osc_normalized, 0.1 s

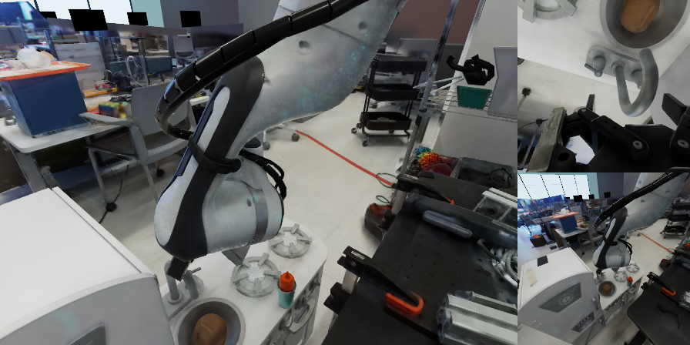R 673 208 158, 36 17 -92, -42 91 0, 87. Camera 270 427 631, 57 -65 -49, -75 -66 0

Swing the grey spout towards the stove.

[0.007, -0.060, -0.002, -0.008, -0.002, 0.032, -0.99]
